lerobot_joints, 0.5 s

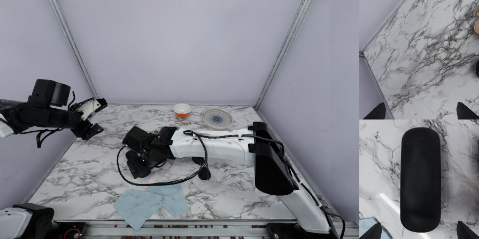R joints 71 136 118 -43 8 29, 215 139 73, 30 40 -87, 66 -74 -12, 83. L joints -10 65 55 -37 1 36, 319 337 202, 68 -13 -72, -57 -71 -41, 81. Camera -94 0 571, 77 -1 -64, 0 -100 1
{"right_j1.pos": 70.7, "right_j2.pos": 136.4, "right_j3.pos": 118.0, "right_j4.pos": -43.0, "right_j5.pos": 7.8, "right_j6.pos": 28.9, "right_grip.pos": 88, "left_j1.pos": -10.2, "left_j2.pos": 65.0, "left_j3.pos": 54.6, "left_j4.pos": -36.8, "left_j5.pos": 0.7, "left_j6.pos": 36.1, "left_grip.pos": 86}

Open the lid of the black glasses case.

{"right_j1.pos": 69.9, "right_j2.pos": 143.0, "right_j3.pos": 122.8, "right_j4.pos": -41.0, "right_j5.pos": 7.3, "right_j6.pos": 29.0, "right_grip.pos": 89, "left_j1.pos": -10.2, "left_j2.pos": 65.0, "left_j3.pos": 54.6, "left_j4.pos": -36.8, "left_j5.pos": 0.7, "left_j6.pos": 36.1, "left_grip.pos": 86}
